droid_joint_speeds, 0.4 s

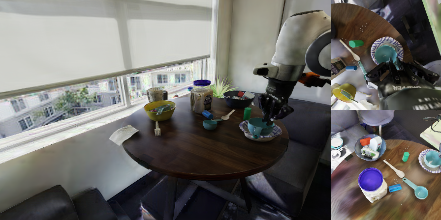R joints -2 -26 4 -144 -5 127 -53, 437 -3 83, 14 -9 -99, -83 53 -17, 20. Camera 295 642 374, 68 -63 -37, -70 -71 -7

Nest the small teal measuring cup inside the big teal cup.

[-0.01, 0.41, 0.01, 0.39, -0.12, -0.06, -0.25, 0.77]
